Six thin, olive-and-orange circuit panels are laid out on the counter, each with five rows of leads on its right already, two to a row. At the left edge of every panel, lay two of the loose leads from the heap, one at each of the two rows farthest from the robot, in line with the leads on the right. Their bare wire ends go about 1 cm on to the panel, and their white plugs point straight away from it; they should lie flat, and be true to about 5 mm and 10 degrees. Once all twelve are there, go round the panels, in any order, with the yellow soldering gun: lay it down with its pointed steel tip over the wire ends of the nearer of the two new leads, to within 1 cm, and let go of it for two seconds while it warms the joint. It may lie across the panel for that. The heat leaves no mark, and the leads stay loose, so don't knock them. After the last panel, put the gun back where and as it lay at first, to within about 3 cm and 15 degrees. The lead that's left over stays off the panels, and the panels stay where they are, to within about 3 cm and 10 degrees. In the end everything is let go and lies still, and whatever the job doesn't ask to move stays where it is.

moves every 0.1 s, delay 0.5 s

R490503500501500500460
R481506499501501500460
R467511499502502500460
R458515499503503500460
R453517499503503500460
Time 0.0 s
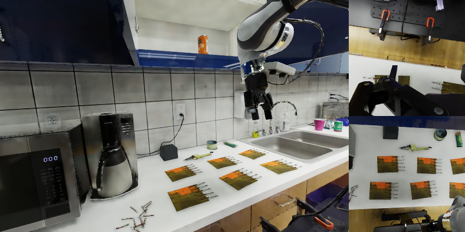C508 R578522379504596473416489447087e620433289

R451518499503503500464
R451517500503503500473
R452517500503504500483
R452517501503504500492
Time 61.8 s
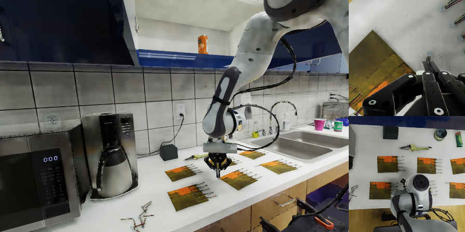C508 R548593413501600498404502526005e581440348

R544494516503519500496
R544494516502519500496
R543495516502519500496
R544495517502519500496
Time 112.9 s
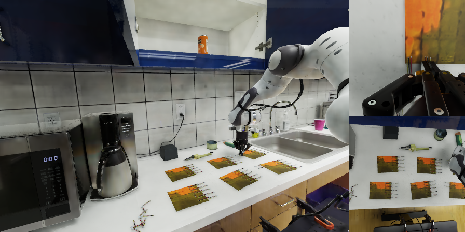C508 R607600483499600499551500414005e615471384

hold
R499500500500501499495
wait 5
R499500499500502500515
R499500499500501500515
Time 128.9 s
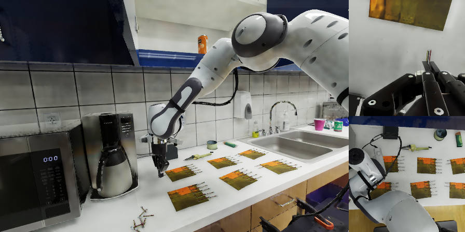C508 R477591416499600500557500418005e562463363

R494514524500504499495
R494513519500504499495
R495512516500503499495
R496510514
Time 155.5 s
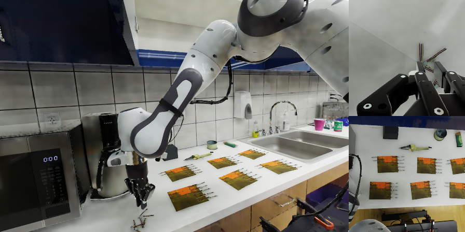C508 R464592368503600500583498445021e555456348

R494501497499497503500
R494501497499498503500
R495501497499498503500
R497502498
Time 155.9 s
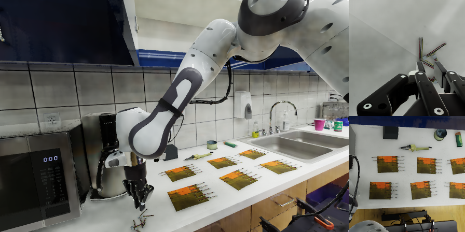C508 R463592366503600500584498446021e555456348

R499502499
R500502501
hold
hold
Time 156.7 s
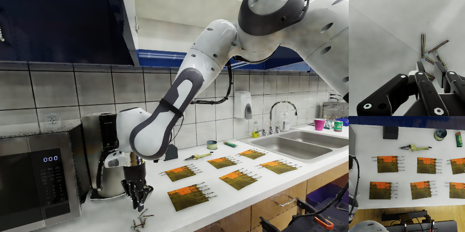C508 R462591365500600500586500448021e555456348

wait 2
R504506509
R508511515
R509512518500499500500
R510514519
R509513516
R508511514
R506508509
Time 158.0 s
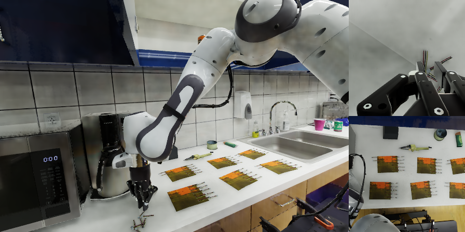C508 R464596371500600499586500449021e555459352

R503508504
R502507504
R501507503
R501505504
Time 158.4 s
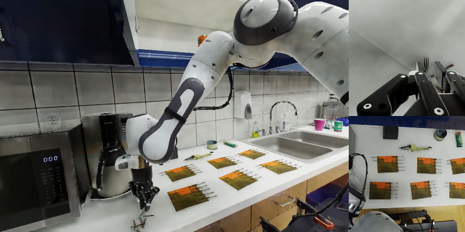C508 R465598372499600499586500450021e555460353

R501503504
R501502504
R501502504
R501502504
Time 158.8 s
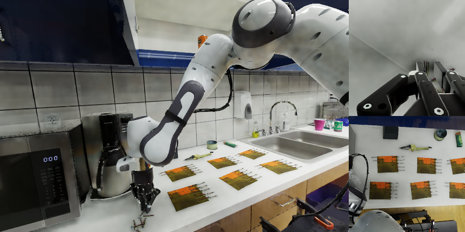C508 R466600373499600499587500450021e555461354

R501502504
R501502503
R501502502
R501502502
R501502502
R501502501
R501502501
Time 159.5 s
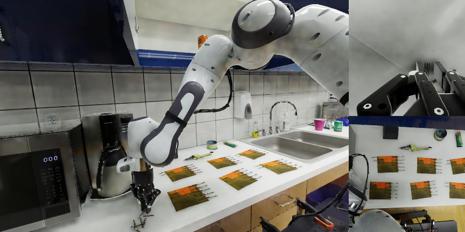C508 R466601373499600499587500450021e555461354

R501502501
R501502501
R501502501
R501502501
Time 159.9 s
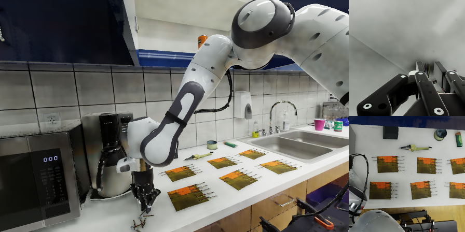C508 R466601373499600499587500450021e554461354

R501502501
R501502501500500499480
R501502501500500499480
R501502501500500499482
R501502499500500499492
R501502498500500499495
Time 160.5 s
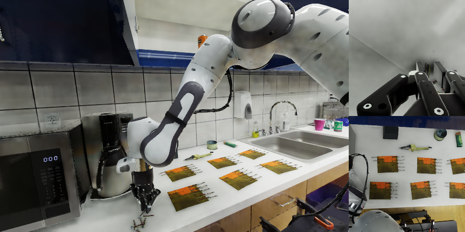C508 R466601373499600500587500450021e554461353

R501502498500500499495
R501502498500500499495
R501502498
R501502498
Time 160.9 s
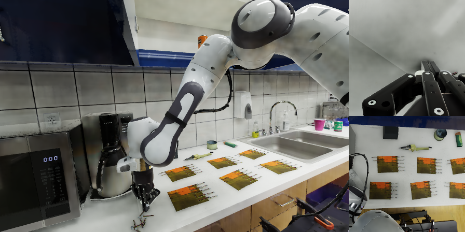C508 R466601374499600500587501450006e554461353

R501502498
R501502498
R501498498
R501494498
R501488498
R502482498
R502473498
R502465498
R503467497
R504473495
R506480493
R507486493497501498495
R507488492497501498495
R507488493497501498495
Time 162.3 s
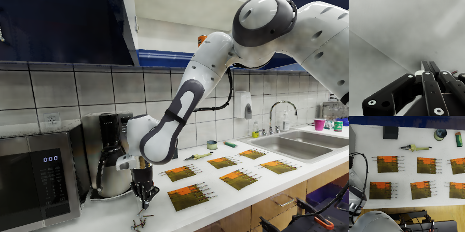C508 R465598375499600501587502451006e555460353

R505488494
R504490496
R504494497
R503498499
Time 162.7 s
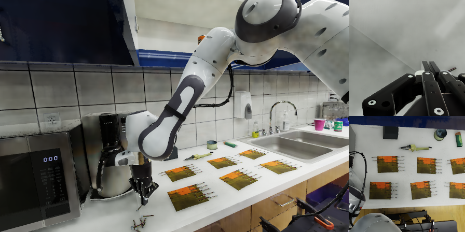C508 R465595375499600502587502451006e556458352

R501501500
R500502500
R499502501
R498502501
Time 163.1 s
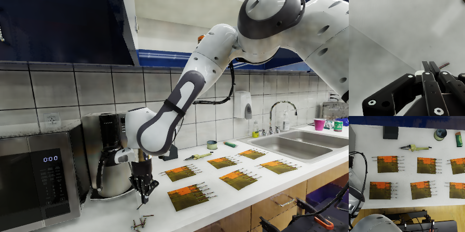C508 R466592374500600500587500450006e557456351

R498502501
R498502501
R498502501
R498502501
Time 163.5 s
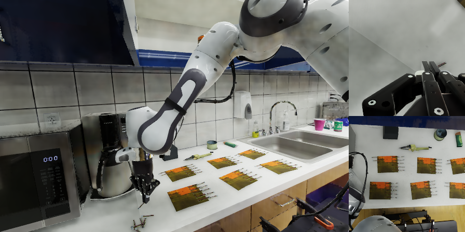C508 R467591374501600500587499450006e558456351

R498502501
R506502505500501501495
R515502510500503501495
R527502516500505501495
R536500520500507501495
R542497521501507502495
R544495522502507502495
R545494520502507502495
R546493519502508502495
R545493519502508502495
R545493520502508502495
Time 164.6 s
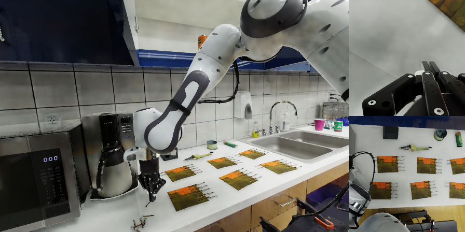C508 R474593378502600498584498446006e561455353

R545493520502508502495
R545494520502508502495
R544494520502507501495
R544494519502507501495
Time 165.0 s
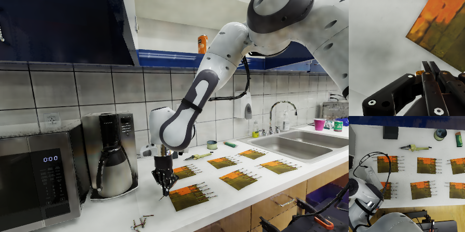C508 R486594386501600498579498439006e567451354

R543494519502507502495
R543494520502508502495
R543494520502508502495
R543494521502508502495
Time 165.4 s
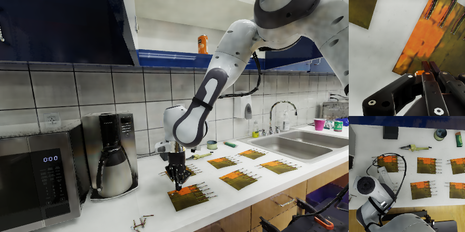C508 R499593393501600498574498433006e573448354

R542494521502508502495
R542494521502507502495
R542494521502507502495
R542494521503507501495
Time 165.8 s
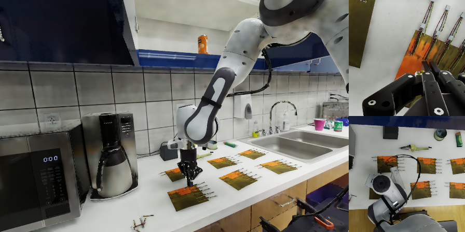C508 R512593399502600498568497427006e578445354

R542495521503508501495
R542495520503508501495
R539497519502507502495
R534499517502506502495
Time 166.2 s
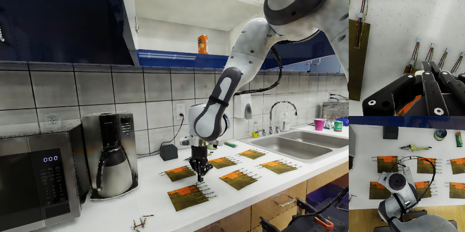C508 R525593406501600497562497422006e583443355

R528500515502505501495
R521503512503505501495
R514505509503504501495
R510507507502503501495
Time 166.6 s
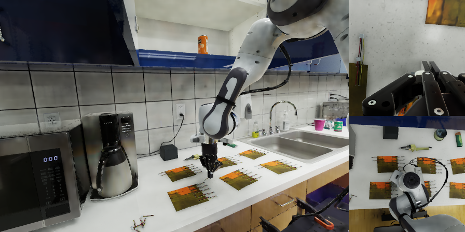C508 R538593413501600498556497417006e587442355

R507509506502502501495
R505509506502502502495
R503510506502502502495
R502511505
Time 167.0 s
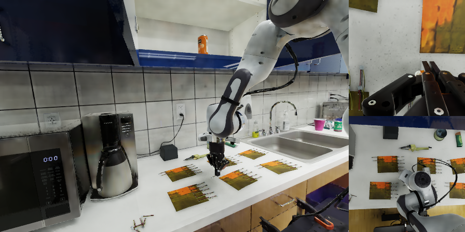C508 R548594417501600498551498414006e590442356

R501512504
R499511504
R499508505
R498505505
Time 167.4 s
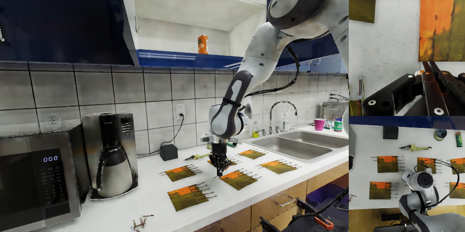C508 R550596418501600498549498413006e591443357

R498503506
R498502506
R498502506
R499502505
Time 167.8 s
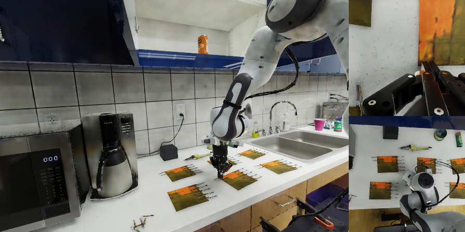C508 R551598418500600498548498412006e591444359

R499502503
R499502502
hold
hold
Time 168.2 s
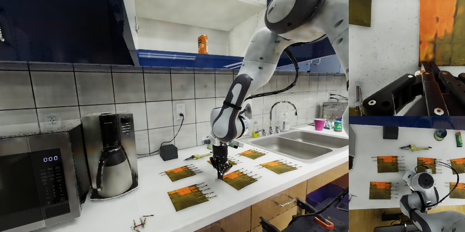C508 R551599418500600498548499412006e590445359

hold
hold
hold
hold
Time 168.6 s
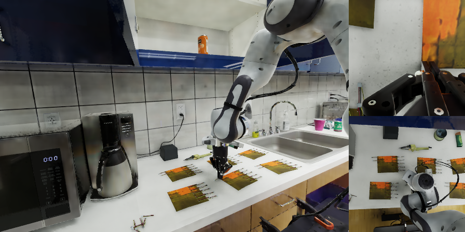C508 R551600419499600500548500412006e590445360

hold
hold
R500500499500500500515
R500499499500500500515
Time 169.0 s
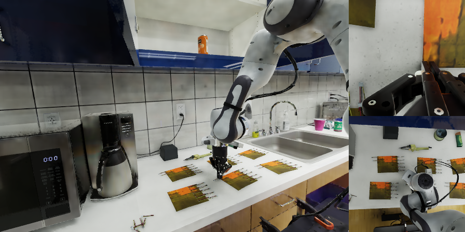C508 R550600419499600500548500412006e590445360

R500499499500500500514
R500499499500500500506
hold
hold
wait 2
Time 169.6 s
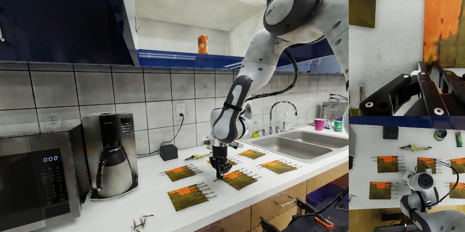C508 R550600419499600500548500412018e590445360

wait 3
R498490498
R496481497500501500500
R485476490500503500500
R475473482499505499500
R467478473498506499500
R463484468498507499500
R462490466498507499500
R464494467498508499500
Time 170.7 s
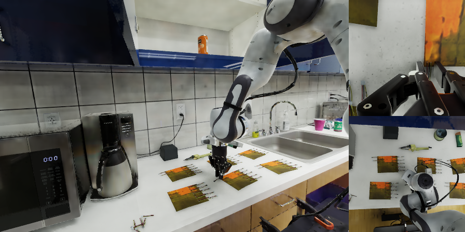C508 R549598420499600501548501412021e590445359

R465496468498508499500
R465496470498508499500
R465496471498508499500
R463496473498508499500
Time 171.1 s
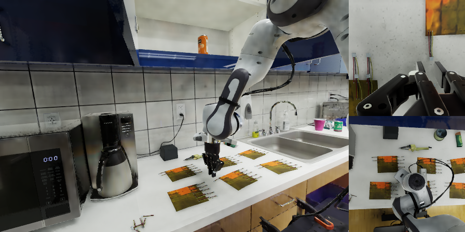C508 R540593416499600502544502410021e588442355

R462496474498507498500
R461497475497507498500
R460498476497507498500
R460500477497508499500
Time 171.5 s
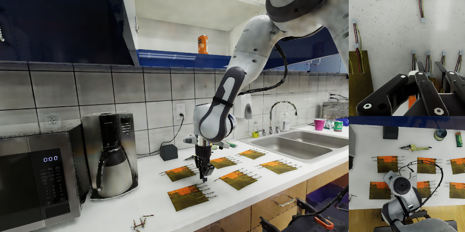C508 R526593406498600502537502407021e582442352

R459502477497508499500
R459504476497508499500
R458504475497507498500
R457504475497507498500
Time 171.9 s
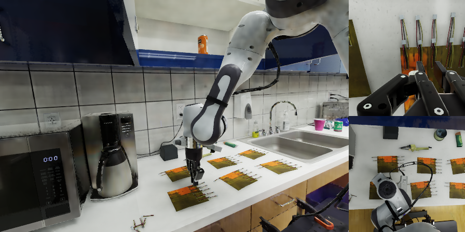C508 R514592397499600502531502405021e577442349

R457504476498507498500
R458504477498508498500
R458504477498508498500
R459504478498507498500
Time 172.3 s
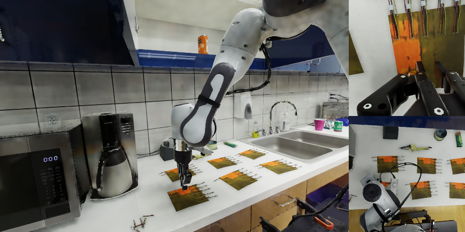C508 R502591390498600502524502403021e572443347

R459504479498507498500
R461504481498507498500
R471505487498505497500
R475505489498505497500
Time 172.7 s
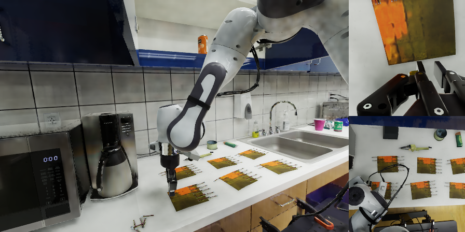C508 R489591381498600502517502402021e567446345

R479505491498505497500
R480504492498504498500
R482504492498504498500
R488504495498503497500
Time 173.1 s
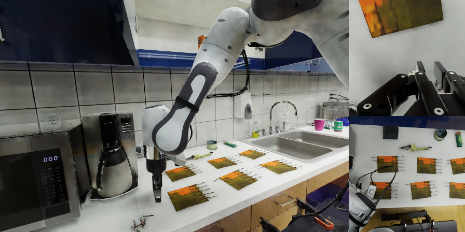C508 R477591374497600501511502401021e561449344

R490504496498502497500
R492504496499502497500
R492503496499502498500
R492503495499502497500
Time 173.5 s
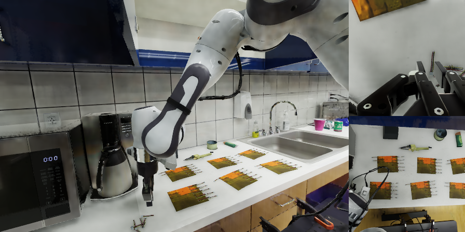C508 R470591370497600501507501400021e557451343

R492503495498502497500
R492503496498502497500
R494503497498502498500
R497503498498501498500
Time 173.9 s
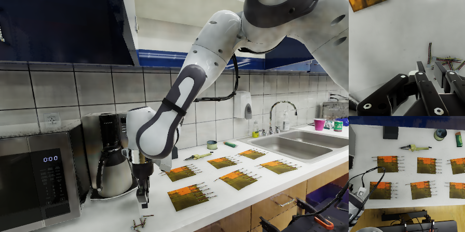C508 R466591369498600501505501400021e556453343

R499503499498501498500
R500503499498501497500
R500503499498501497500
R500503499498501497500
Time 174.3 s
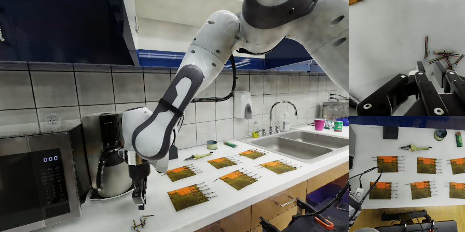C508 R464591367498600501504501400021e554453342

R499503499
R499502499
hold
hold
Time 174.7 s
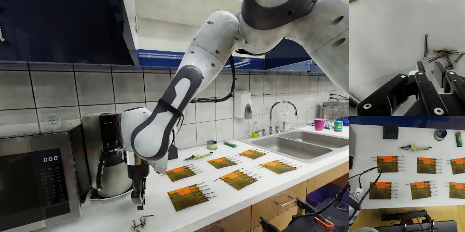C508 R463591367498600501504501400021e554454342

hold
hold
hold
hold
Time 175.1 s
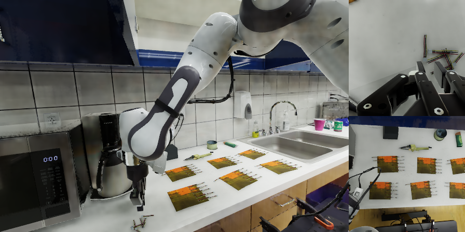C508 R463592367500600500502500400021e553455342

hold
hold
hold
R510505500
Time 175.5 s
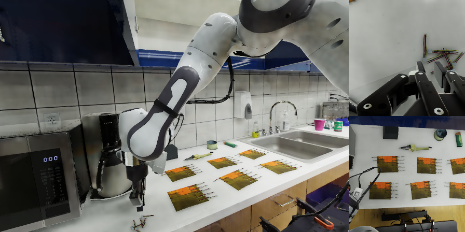C508 R463592367500600500502500400021e553455343

R518510500
R520511499
R520512499
R517511499501500503500
